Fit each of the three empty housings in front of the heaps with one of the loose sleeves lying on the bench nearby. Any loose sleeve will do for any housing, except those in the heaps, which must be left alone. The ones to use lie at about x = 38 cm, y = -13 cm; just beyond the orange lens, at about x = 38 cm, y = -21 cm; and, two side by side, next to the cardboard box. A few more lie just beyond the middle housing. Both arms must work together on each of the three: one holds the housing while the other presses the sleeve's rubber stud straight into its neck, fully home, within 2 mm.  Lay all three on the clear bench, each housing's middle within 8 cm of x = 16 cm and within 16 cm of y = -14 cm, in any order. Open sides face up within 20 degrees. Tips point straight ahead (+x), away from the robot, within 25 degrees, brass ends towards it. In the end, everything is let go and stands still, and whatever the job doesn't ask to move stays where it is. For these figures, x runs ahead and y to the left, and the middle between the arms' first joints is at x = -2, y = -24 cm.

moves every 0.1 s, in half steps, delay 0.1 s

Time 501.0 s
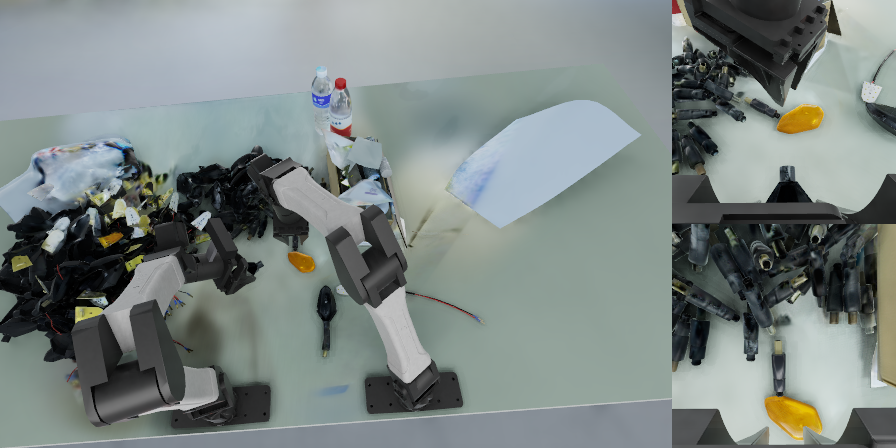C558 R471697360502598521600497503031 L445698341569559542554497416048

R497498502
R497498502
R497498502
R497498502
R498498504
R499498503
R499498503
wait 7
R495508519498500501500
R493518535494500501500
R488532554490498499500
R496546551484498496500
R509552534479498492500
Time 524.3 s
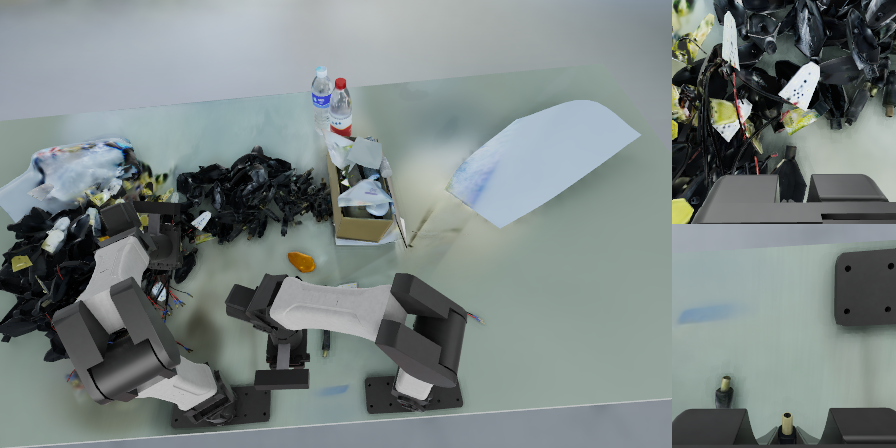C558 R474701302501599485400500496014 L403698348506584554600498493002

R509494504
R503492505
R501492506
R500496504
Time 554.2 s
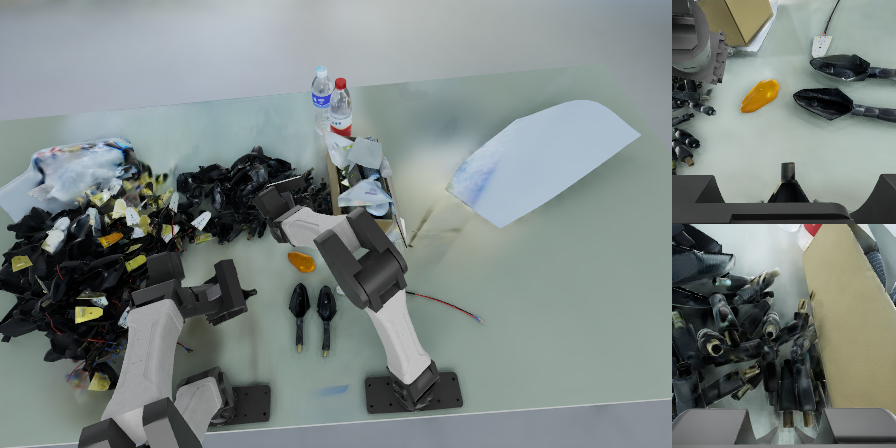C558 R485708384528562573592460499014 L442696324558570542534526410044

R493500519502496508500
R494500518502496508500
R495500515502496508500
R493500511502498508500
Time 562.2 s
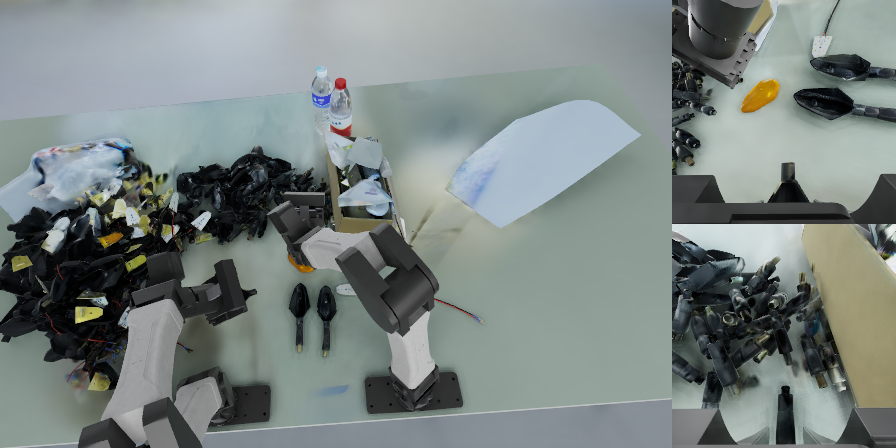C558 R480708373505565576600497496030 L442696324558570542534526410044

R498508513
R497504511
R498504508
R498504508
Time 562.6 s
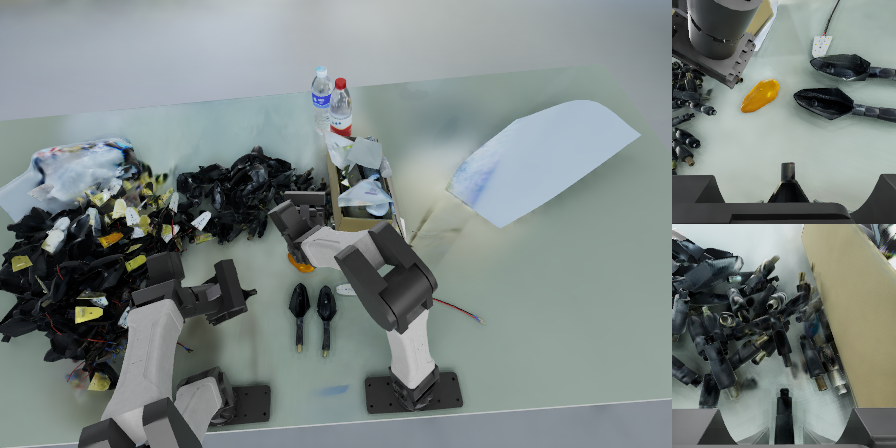C558 R480708374505566575600497496030 L442696324558570542534526410044

R497506507
R497506507
R499506505
R503506501
R503504498
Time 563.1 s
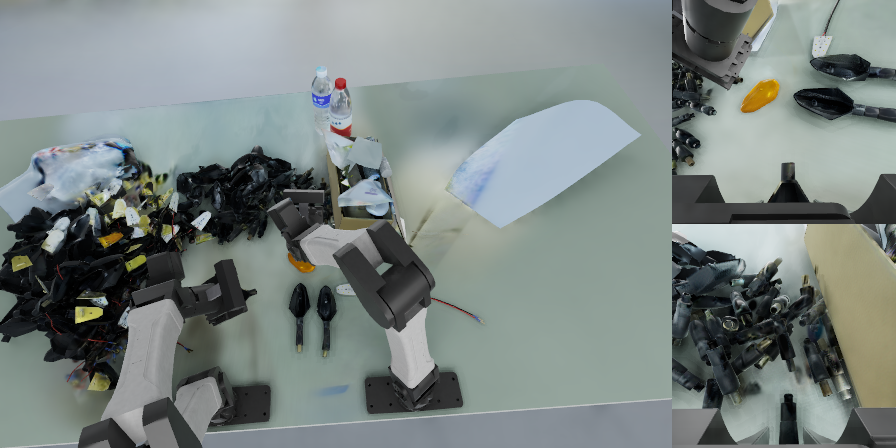C558 R479709375504566575600498496030 L442696324558570542534526410044

R504504495
R502504496
R504504495
R502504496
R502504496
R502502496
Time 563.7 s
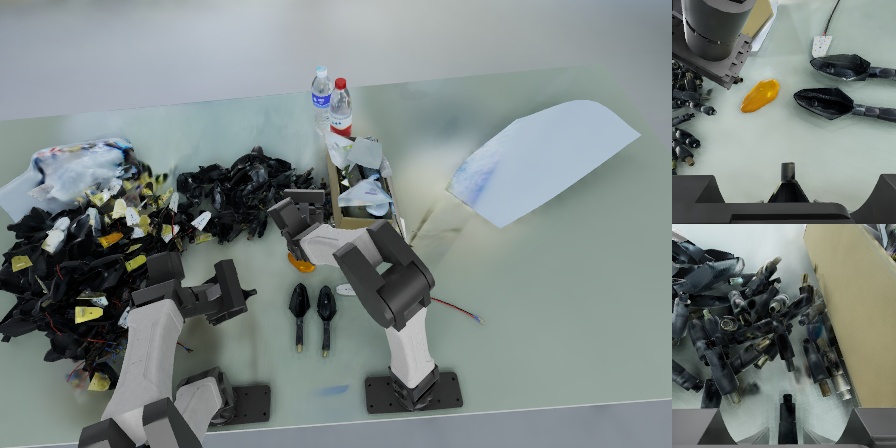C558 R480709375505566575600497496030 L442696324558570542534526410044

hold
hold
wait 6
R500498500501502502490
R500498500501502502490
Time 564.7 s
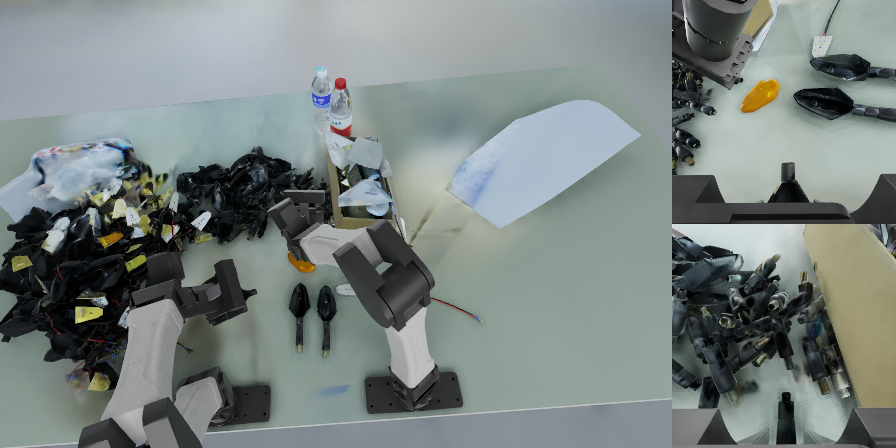C558 R480709375505567574600497496027 L442696324558570542534526410044

R500498500500502500484
R500498500502502499494
R500498500500502500494
R500498500500502500495
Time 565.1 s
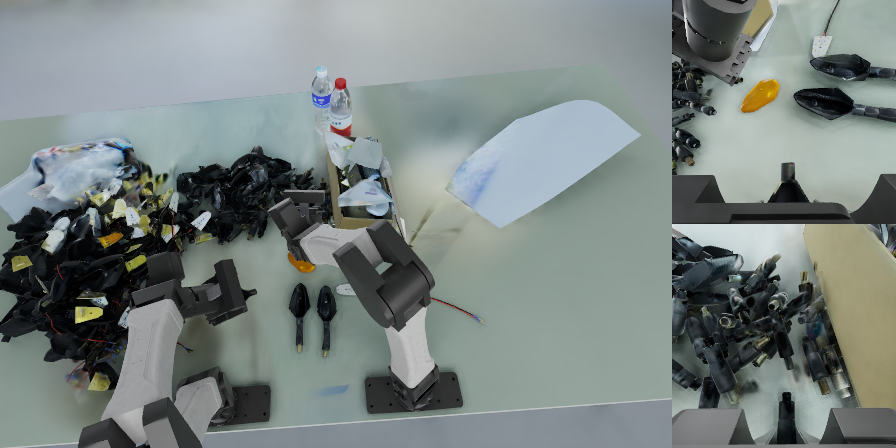C558 R480709375505567574600497496016 L442696324558570542534526410044

R501498502502502499495
R500498500502502499495
R501498502502502499490
R504498502
R504498502
R504498502
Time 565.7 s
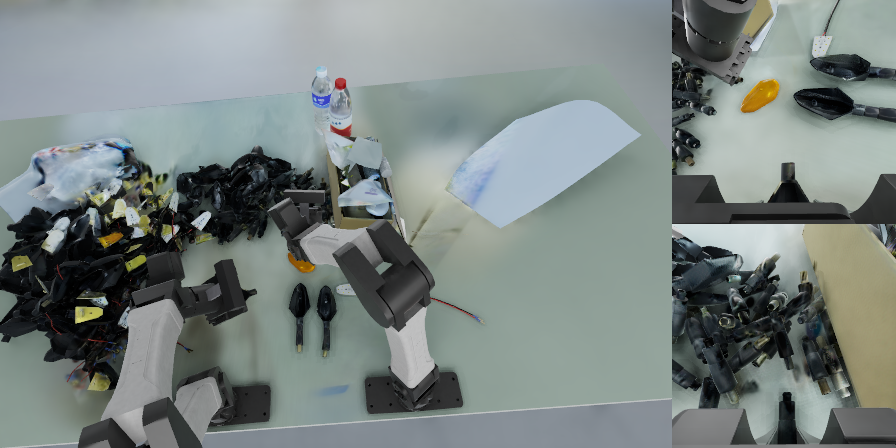C558 R480709375505567574600497496015 L442696324558570542534526410044

hold
hold
hold
R498482497501498502490
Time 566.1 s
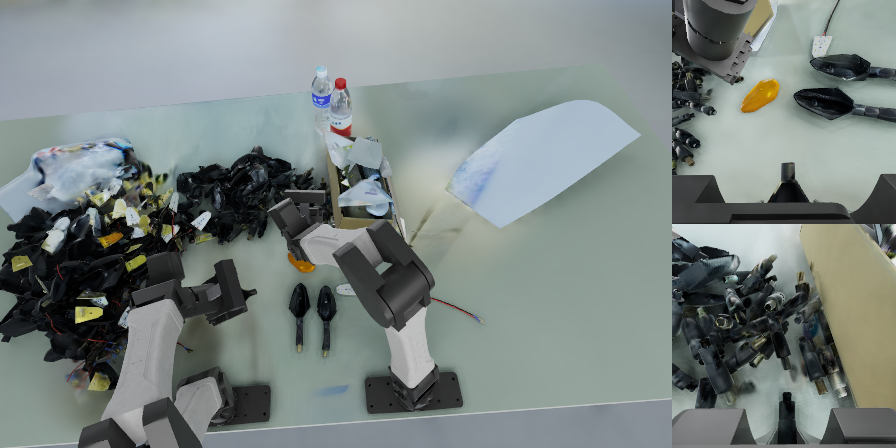C558 R481709375506566575600496495015 L442696324558570542534526410044

R496464490
R493446476500482504490
R488430465501468506490
R477426451500438512490
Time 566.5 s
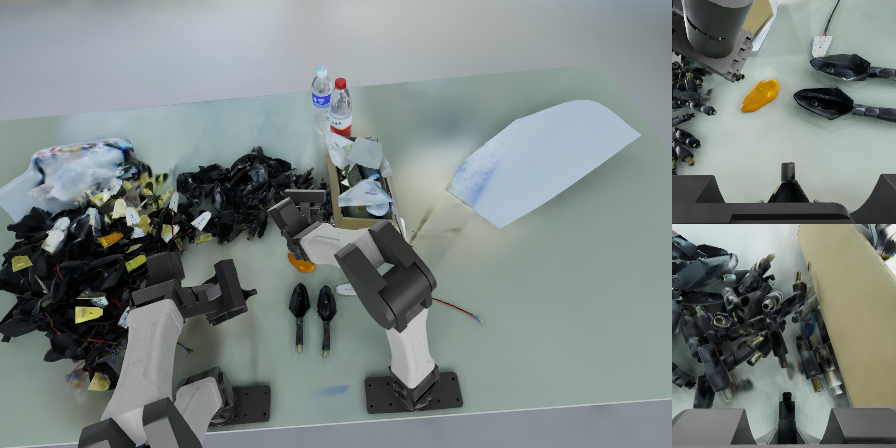C558 R481705374505566575600496497015 L442696324558570542534526410044

R471444433496412512490
R467470424492392510490
R461478425494382513490
R453476428496374516490
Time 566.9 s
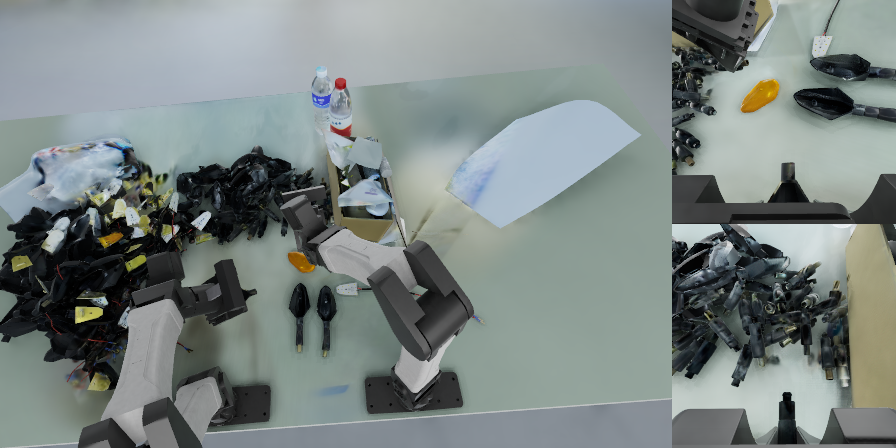C558 R480699364475571566594501535015 L442696324558570542534526410044

R446470423498370520490
R446470416495366519490
R452474403493366516490
R457476400491366515490
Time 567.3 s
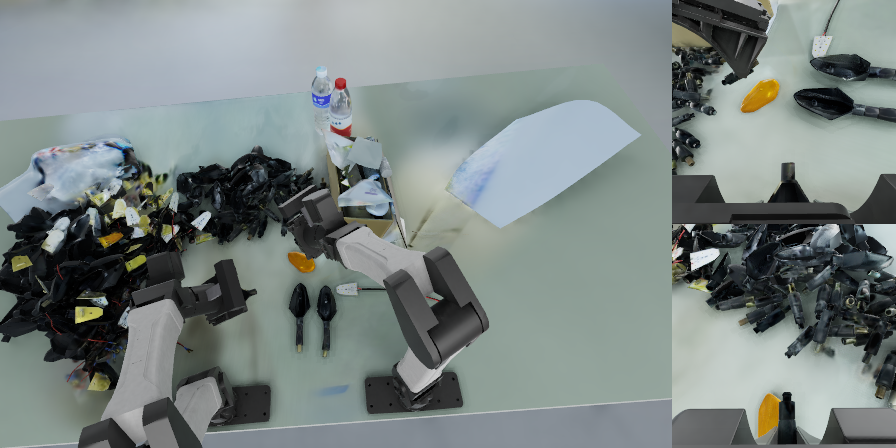C558 R474697355441571537560509579015 L442696324558570542534526410044

R460478400488368515490
R467496396485370509490
R478508387481374507490
R479510389481392507490
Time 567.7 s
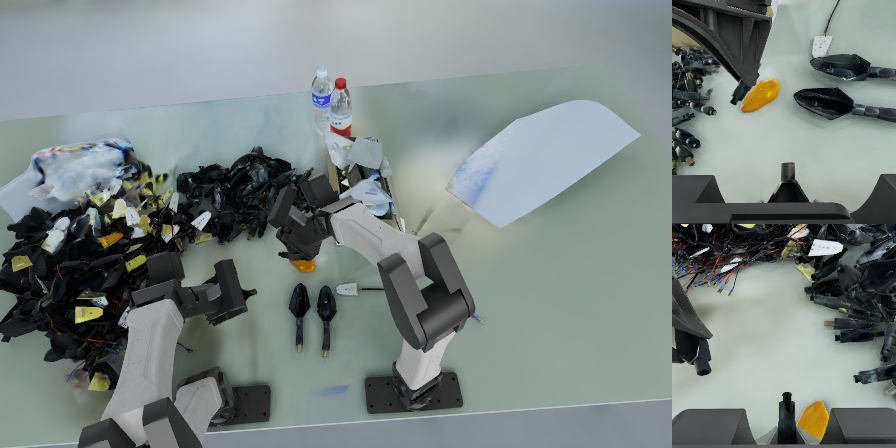C558 R468694346430571495506513599015 L442696324558570542534526410044

R476508395481410507490
R468502409485436509490
R463500429487458510490
R475496455492478510490
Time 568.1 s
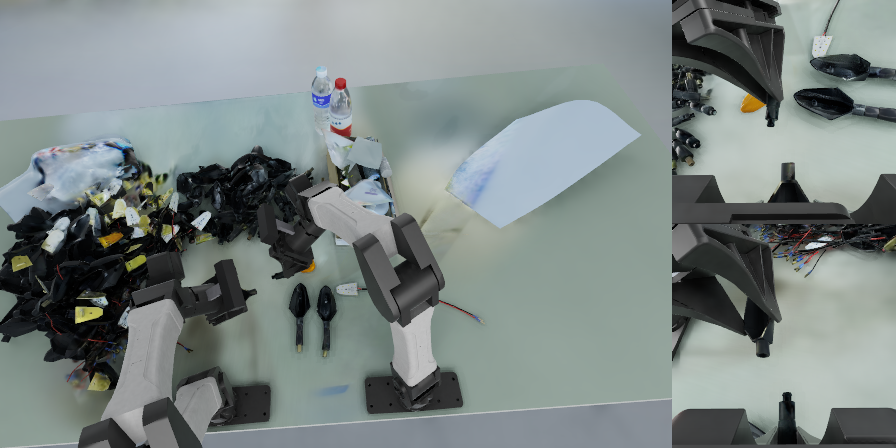C558 R466696336437570468474520594015 L442696324558570542534526410044

R480494475495488510490
R484494486495492510490
R484494489496494512490
R484494489496494512490
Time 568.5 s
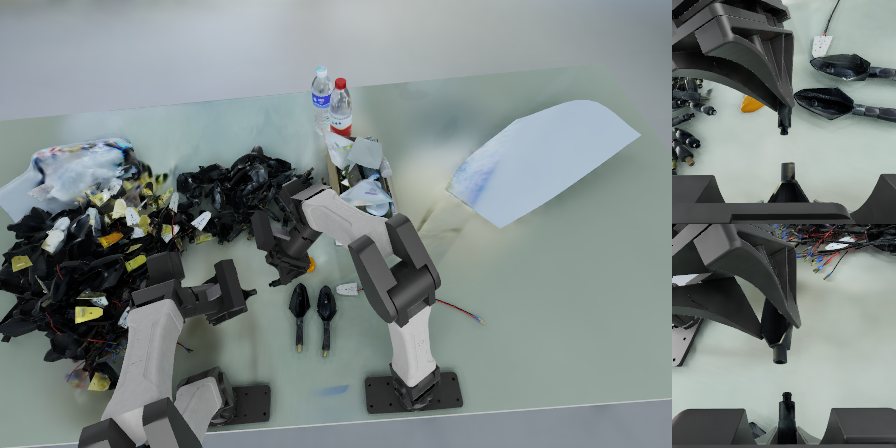C558 R465696333438570464469521593015 L442696324558570542534526410044

R485496488496494509490
R488498491498494508490
R491500494499496505490
R494500494
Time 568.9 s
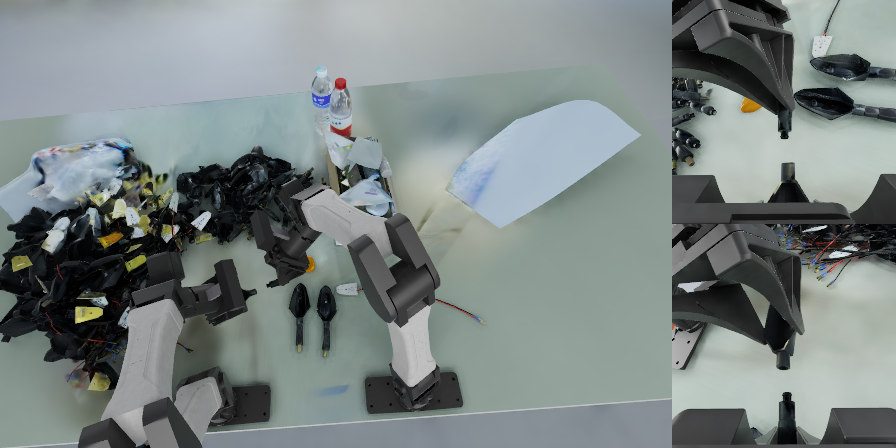C558 R463695332437567461466521592015 L442696324558570542534526410044

hold
hold
hold
hold
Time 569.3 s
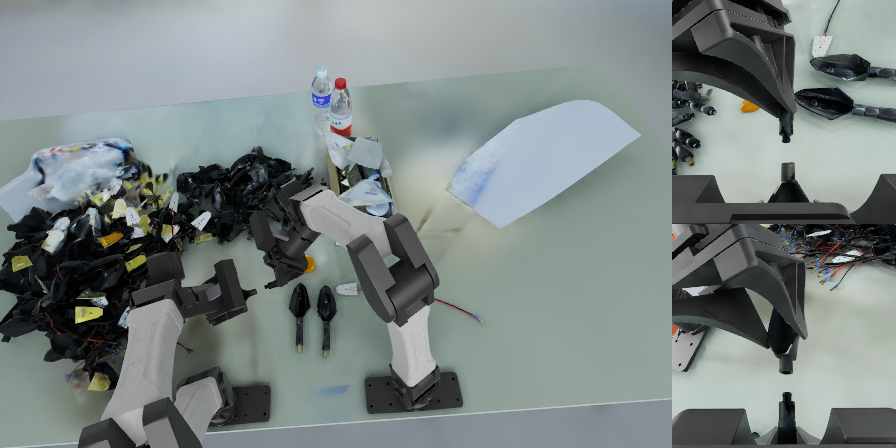C558 R462695331436566460466521591015 L442696324558570542534526410044

hold
R498502501
R497504499
R495504499
R492506498
R493506500
R494506501
R497506502
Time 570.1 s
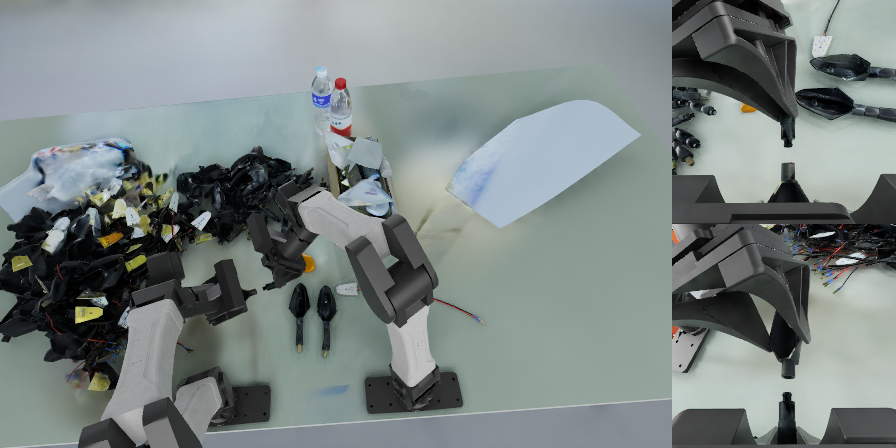C558 R461695331436566460464521591015 L442696324558570542534526410044

R499506503
R499506503
R499506503
R501504502
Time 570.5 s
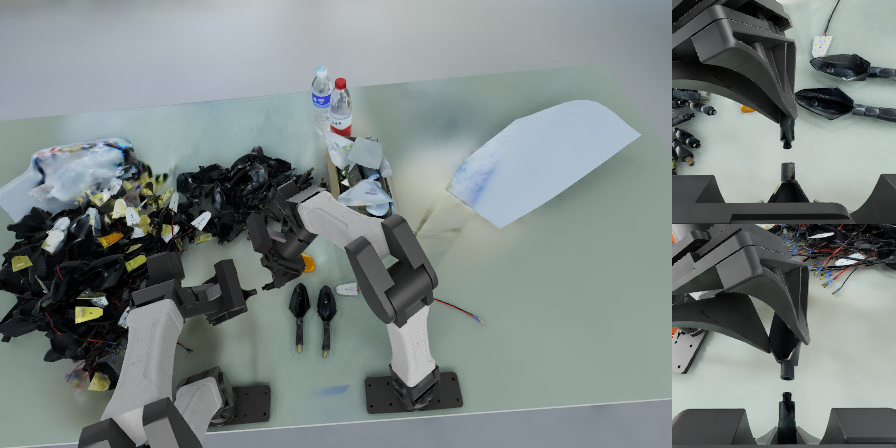C558 R461695331436566460465521591015 L442696324558570542534526410044

R501504502
hold
hold
hold
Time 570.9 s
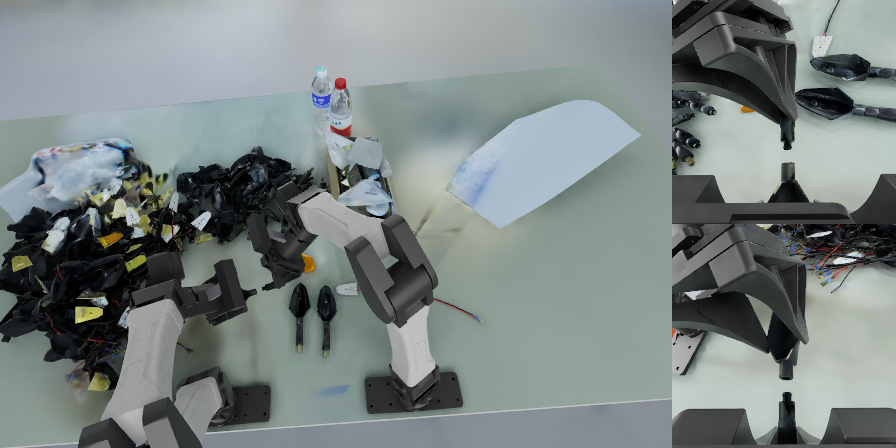C558 R461696331436566461466521592015 L442696324558570542534526410044

hold
R500500500
R499500498
hold
R499500498
R497500499
R495498499
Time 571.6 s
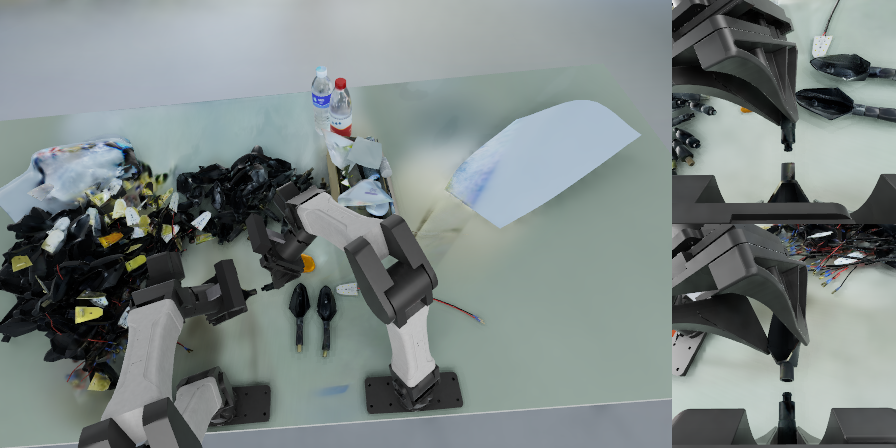C558 R461696330436566461466521591015 L442696324558570542534526410044

R495498499500498500490
R493500500
R493500500
R491498501
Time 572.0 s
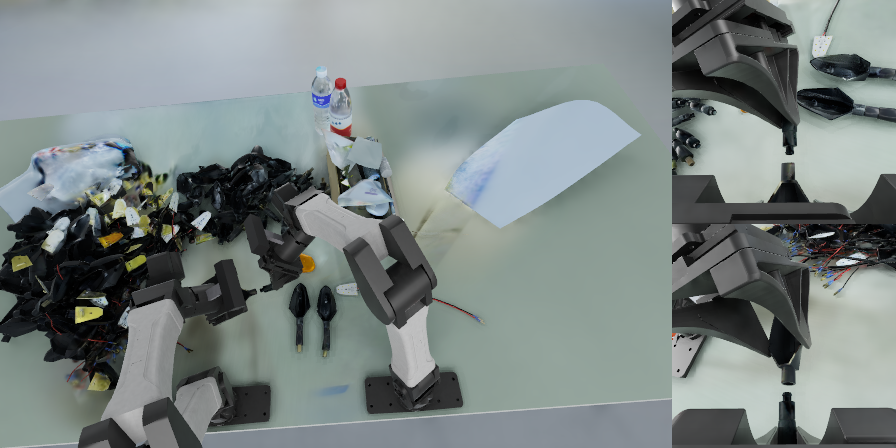C558 R460696330436566460465522591015 L442696324558570542534526410044

R491498501
R493498504
R493498504
R495498503
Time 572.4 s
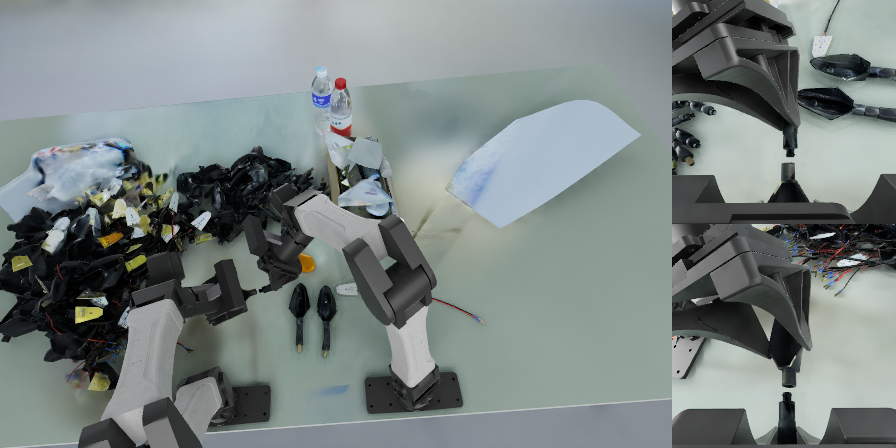C558 R459696329436566460465522591015 L442696324557570542534526410044

R495498503
R495498503
R495498503
R495498503
R496496505
R498496504
hold
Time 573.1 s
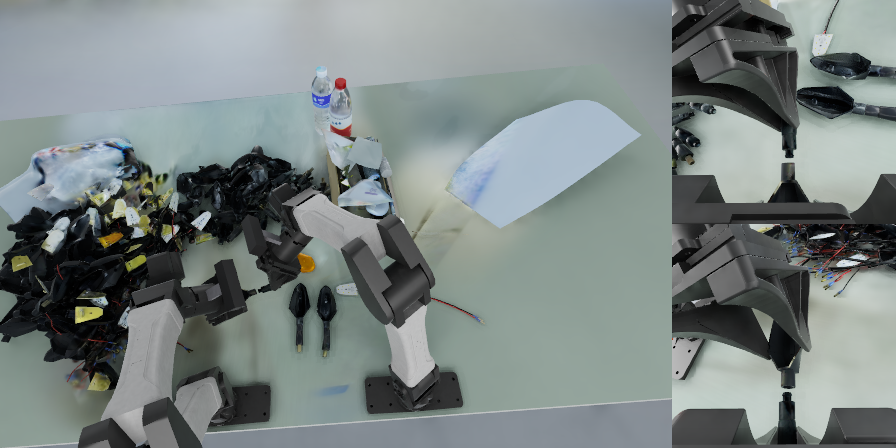C558 R458696330436566460465521591015 L442696324557571542534526410044

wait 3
R500500500500498500490
hold
R497500499
R495500496
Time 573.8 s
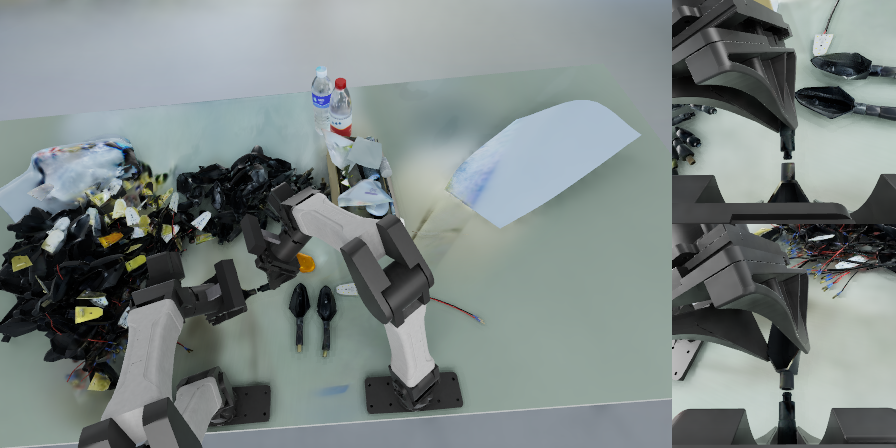C558 R458696330436566460465521591015 L442696324557570542534526410044

R492498495 L504498500
R490498495501496502490 L504498500
R482494494500494504490 L510496501501502495490
R476492491500494507490 L517492501501504490490
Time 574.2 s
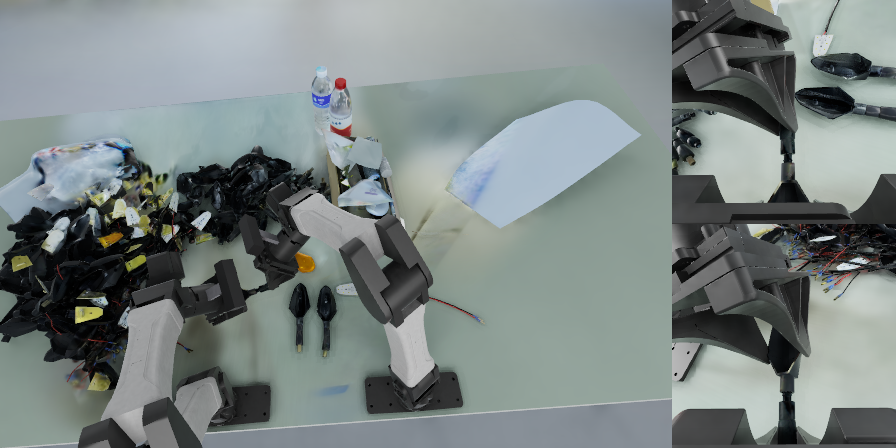C558 R457696330437566459463521591015 L442696324557570542534526410044

R463484490499492514490 L527488502504506484490
R448476485499490522490 L540482504505510478490
R434468480498486532490 L553476505508512471490
R420458476498484539490 L565470507511516465490
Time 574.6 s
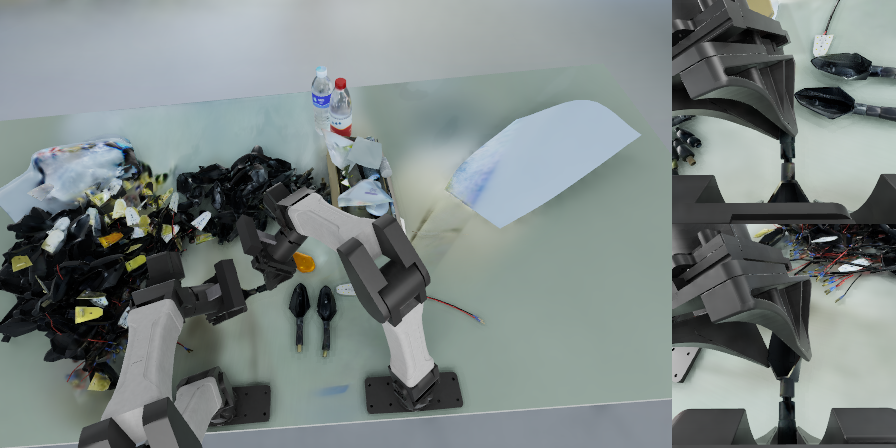C558 R456696329438566459463521590015 L442696324558570542535526410044

R418456477497484542490 L570468507512518462490
R413452476497482544490 L574466506514520461490
R414452475497482544490 L574466506514520461490
R416452474497482544490 L576466505514520461490
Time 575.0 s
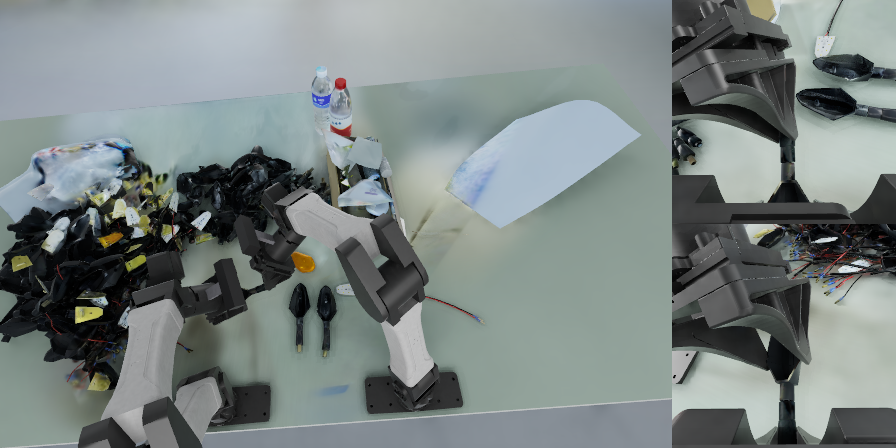C558 R455696330437566459463521590015 L442696325557570543535526410044

R417450471497482544490 L577464502511522460490
R417450471497482544490 L577464502513522459490
R417448471497482544490 L577464502514522461490
R417448471497482544490 L577462502514522461490
R417450471497482544490 L577464502514522461490
R418450470497482544490 L577464502511522460490
R418450470497482544490 L577464502513522459490
R418450470497482544490 L577464502514522461490
R458476486499492522490 L538482500505510481490
R500502500500500500490 L500502500498498501490
L502502499500498500514
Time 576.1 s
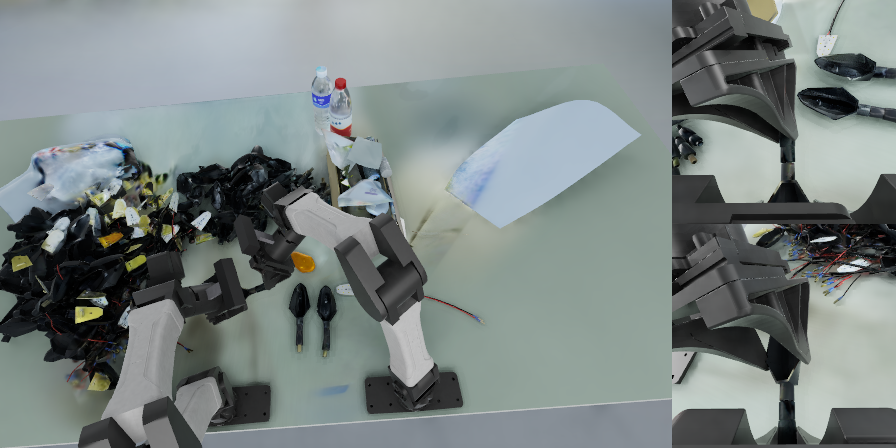C558 R455696330438566459463521590015 L442696325557570543536526410044

R496500498 L503500501500500500508
R496500498 L503500501500500500523
R496500498 L503500501500500500516
R498500497 L503500501500500500517
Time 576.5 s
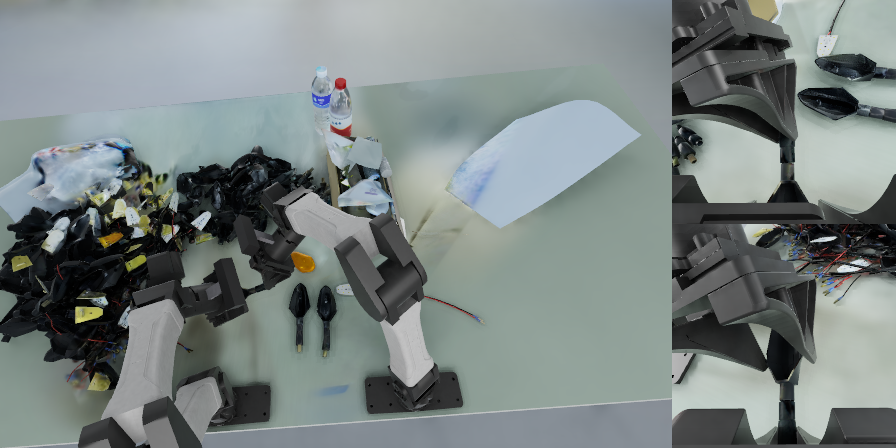C558 R455696330438566459463521590015 L442696325557570543536526411063

L503500501500500500505
L495484491500500500505
L486466485
R511500503 L468440478497494502500
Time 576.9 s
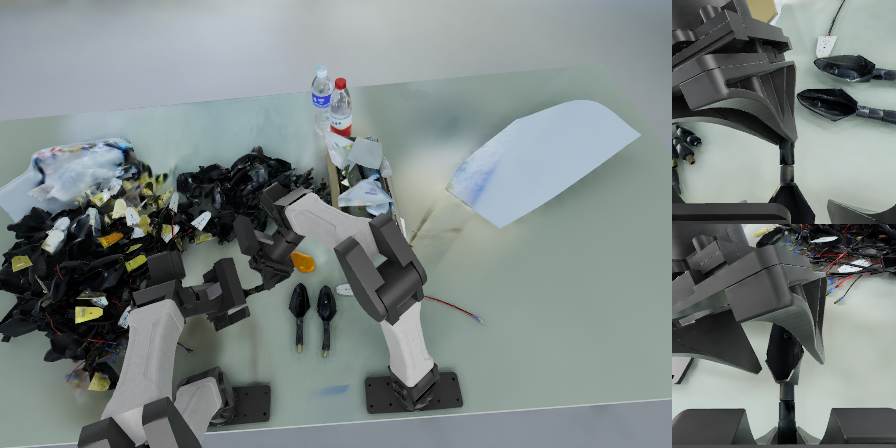C558 R455696330438566459462521590015 L442696324557570542537524410075

R526500508 L450418476493490504500
R542498503496516500490 L433408482481480507500
R555496494493528500490 L422414480466470506500
R555488476490556499490 L410432483449458505500
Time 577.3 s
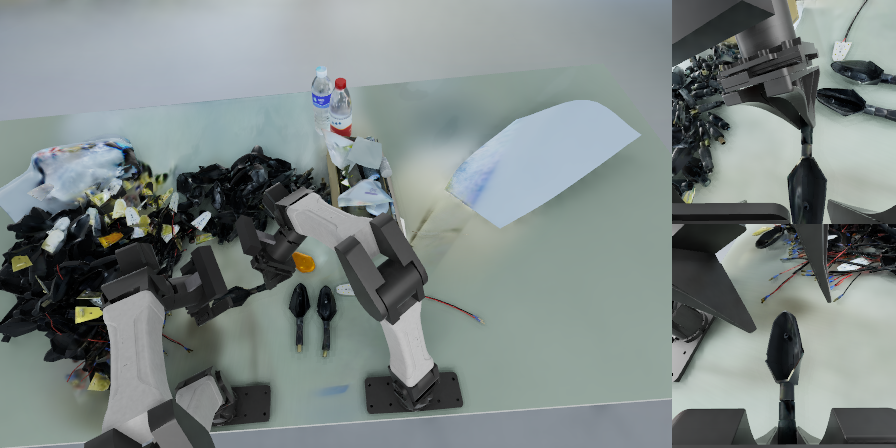C558 R459699329438566459466524591015 L432680326551572547546524414075

R537466468494576501490 L397446481438446505500
R513454468497594507490 L405464479437446504500
R498458478500604507490 L413474476441448503500
R485470479495612508490 L444490466454462502500
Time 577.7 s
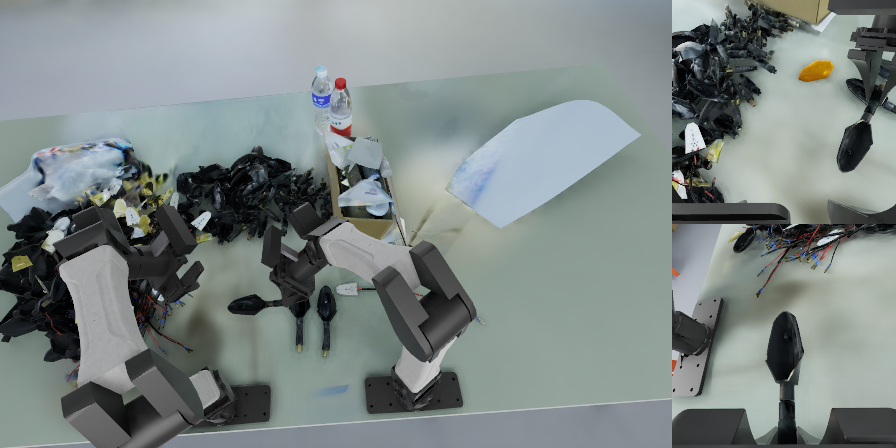C558 R467697318428566480502531595015 L418671329539583540564507424075

R481478484494618509490 L471498464468476501500
R477482489493624511490 L487502463477486500500
R478482495492628514490 L491500470484492500500
R479488501493632519490 L489498478488494503500
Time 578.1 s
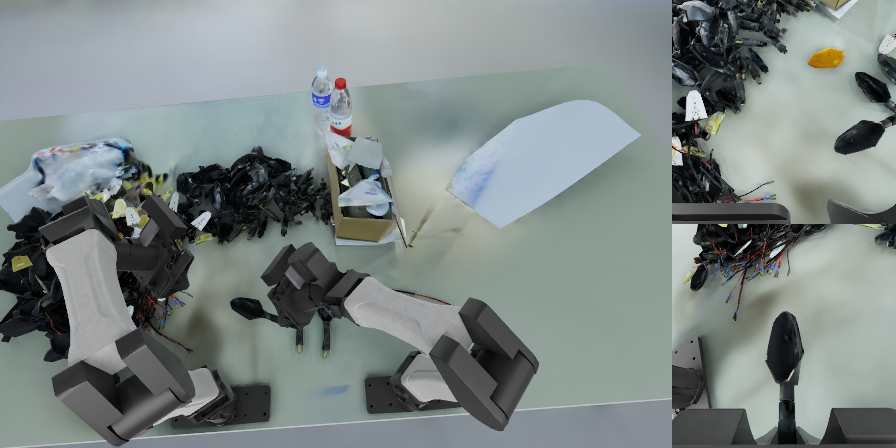C558 R464697308427567512545534583015 L415671326537586535570499429075

R483492506494636520490 L487498482490494504500
R488500515497638523490 L488498488492496502500
R491502520500638523490 L493500493495498503500
R498506532502628522490 L496500498
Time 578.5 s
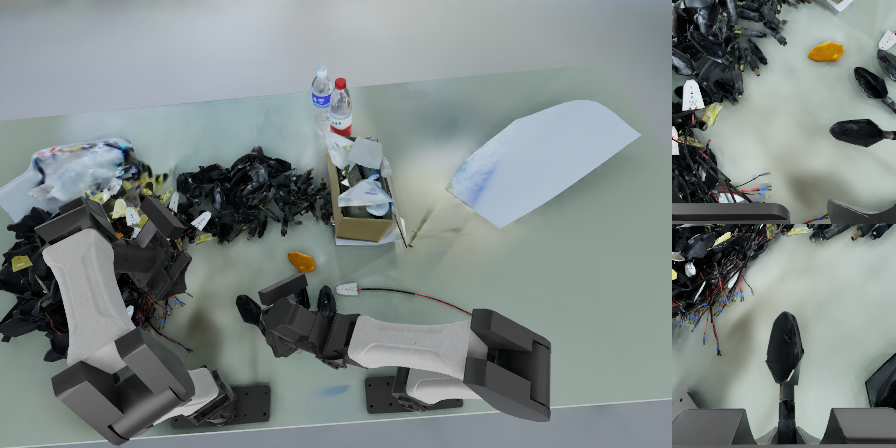C558 R459698301440566545578539549015 L414671324535588532572497431075

R504504537504616521490
R508486544509586518490
R516480542509558515490
R523482538510536508490
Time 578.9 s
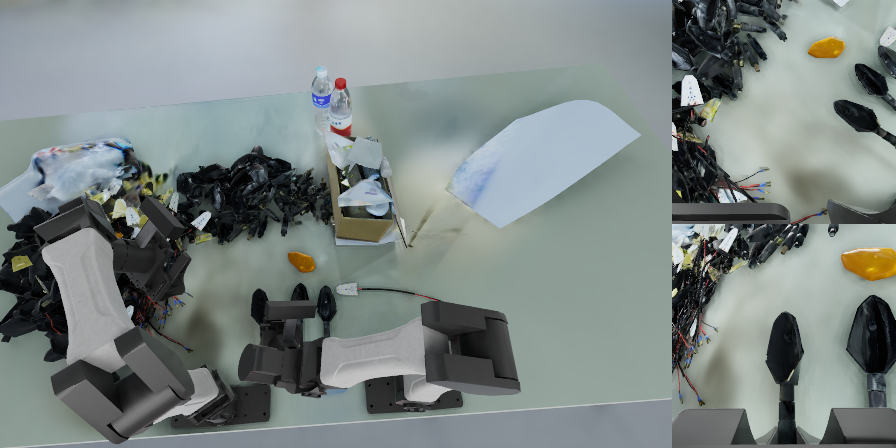C558 R457700302457563565588544516015 L414671324535588532572496431075

R522488529508522502490
R518490522507514500490
R516492518506510499490
R513492513506508499490
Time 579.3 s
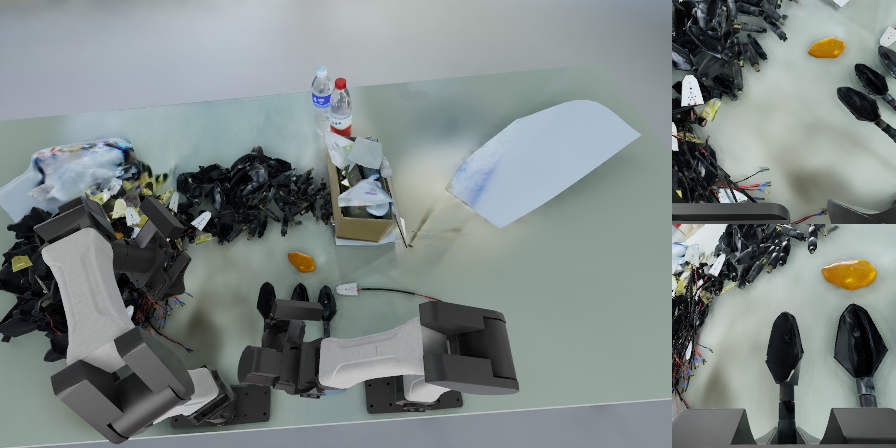C558 R459700304463560571589546508015 L414671324535588532572497431075

R509492511503506498490
R504492507
R499492503
R497494499
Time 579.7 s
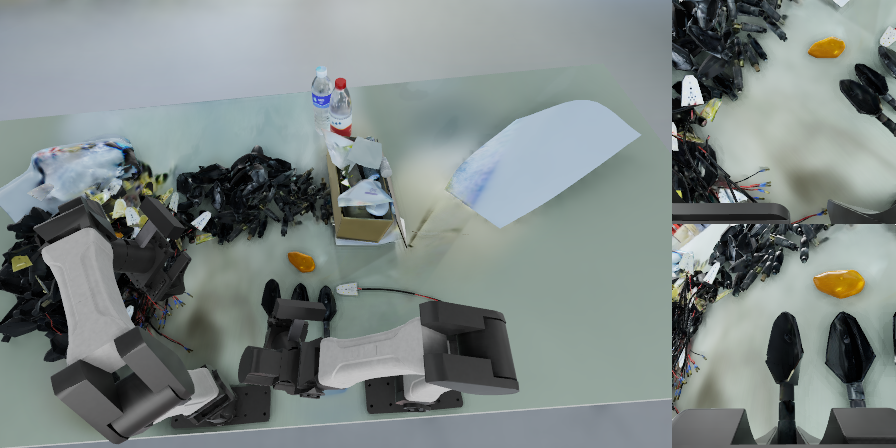C558 R460699306466560573590544506015 L414671324535588532572497431075

R497494499
R497494499
R496496498
hold
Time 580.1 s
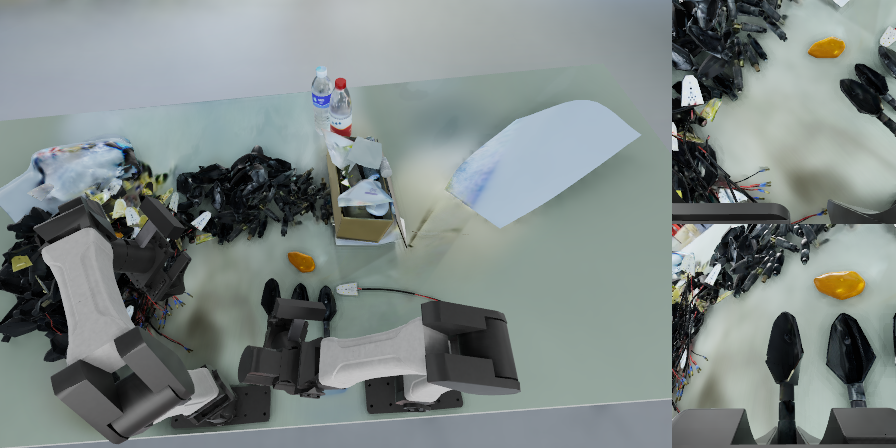C558 R460699306465559573589545506015 L414671324535588532572497431075

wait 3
R499508498
R499516498
R500526500
R500536500
R500538500
R503544498
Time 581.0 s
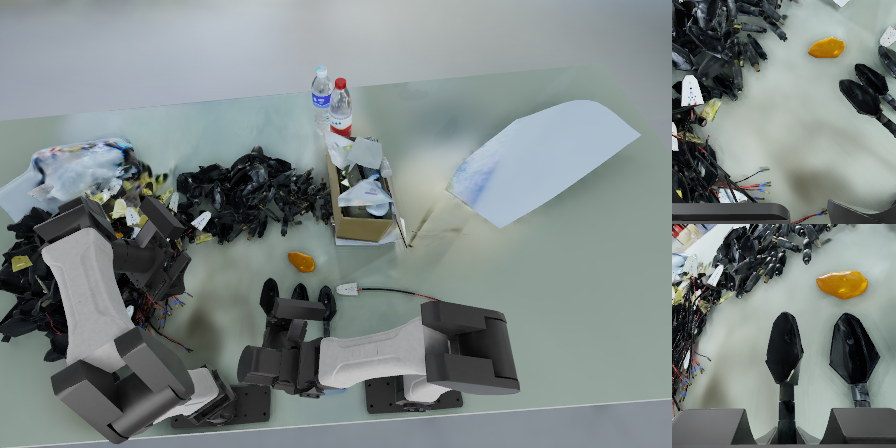C558 R459699306465559573589545506015 L414671324535588532572497431075

R503544498
R502544499
R502538499
R503536498
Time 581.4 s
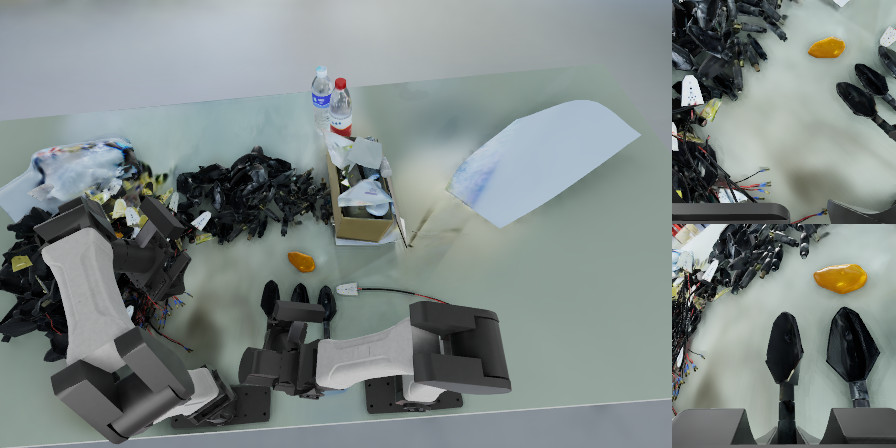C558 R459703306465559573589545506015 L414671324535588532572497431075

R503534498
R504536500
R506538499
R506532499
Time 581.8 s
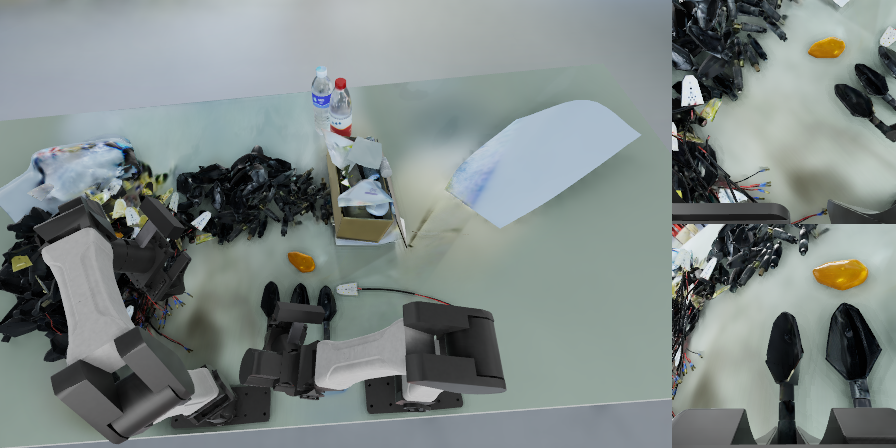C558 R459704306465559573589545506015 L414671324535588532572497431075

R506528499
R506526499
R506526499
R508526498
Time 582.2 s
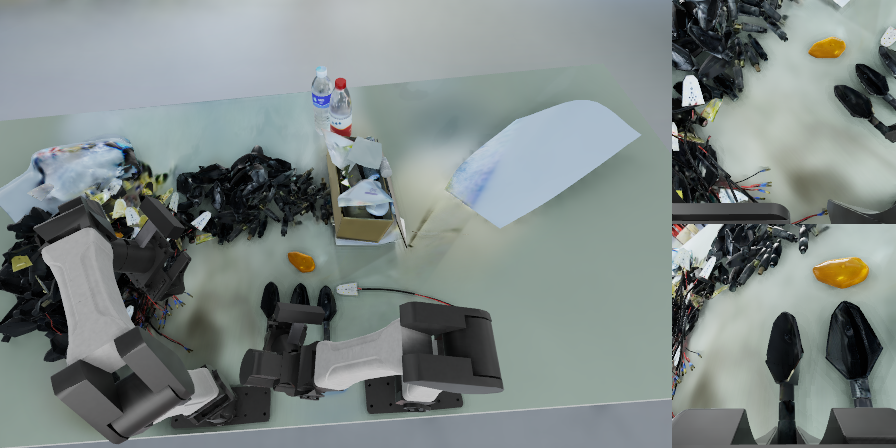C558 R459705306464559573589546506015 L414671324534588532572497431075

R508522498
R503512498
hold
hold
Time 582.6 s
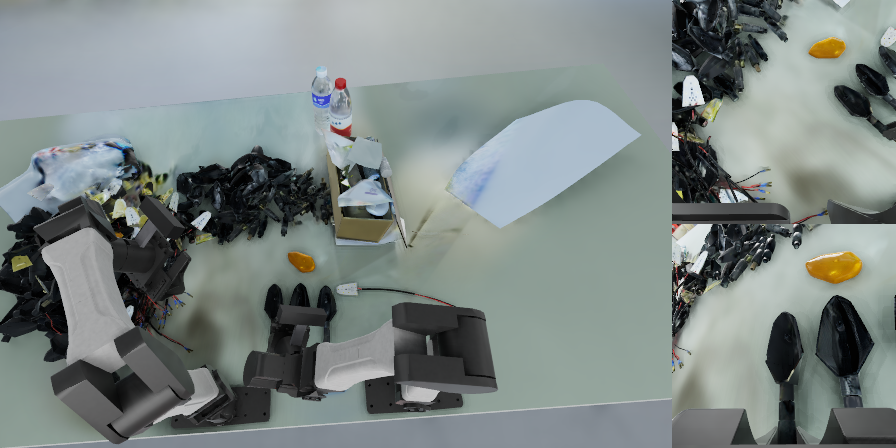C558 R460708306465559573589545506015 L414671324535588532572497431075

hold
hold
hold
hold
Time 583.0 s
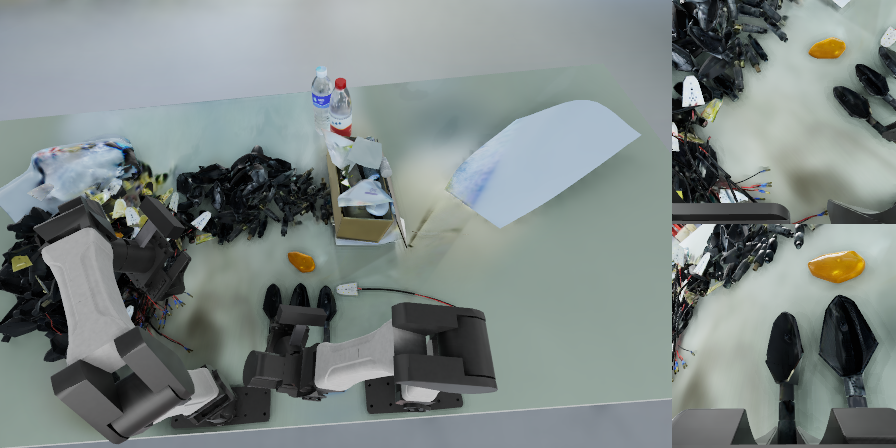C558 R460707306465559573589545506015 L414671324535588532572497431075

R502502499500498500514
R502502499500498500507
R500500500500498500506
hold
hold
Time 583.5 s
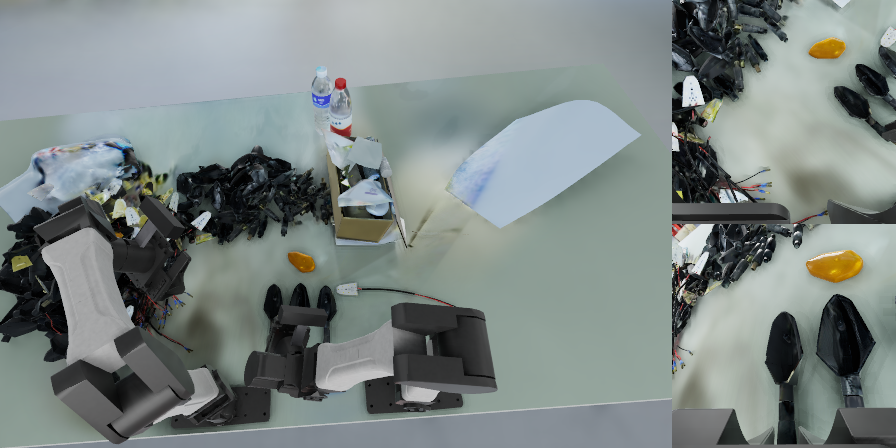C558 R460708306465559573589545506020 L414671324535588532572497431075

hold
hold
hold
R499498498500500500506
